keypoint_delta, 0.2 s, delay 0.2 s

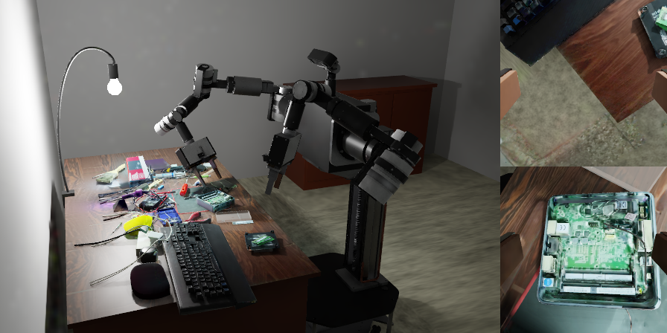R -155 718 1817, 50 79 -36, -70 13 -70, 74. L 67 545 1320, -26 96 -6, 34 15 93, 74. Camera 824, 0 34 94, 100 0 0

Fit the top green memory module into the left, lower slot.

R465534486474520478464497487
